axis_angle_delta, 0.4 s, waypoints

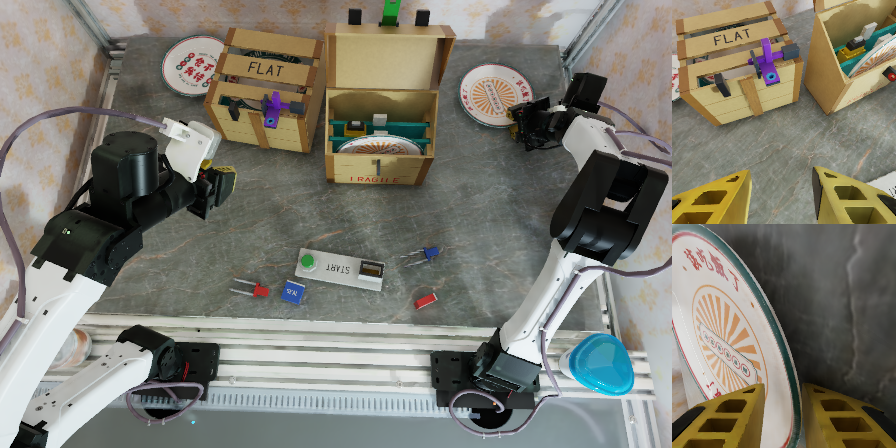R 550 -412 19, 59 26 -76, -70 -31 -65, 23. L 300 178 249, 70 -36 -62, -46 -89 0, 37. Camera 10 -29 844, 32 2 -95, 3 -100 -1

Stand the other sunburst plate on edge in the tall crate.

right position: -0.5 -0.6 2.9; rotation: 0.31 -0.95 0.05 16.4; gripper: 1.2
left position: 0.0 0.0 0.0; gripper: 3.6
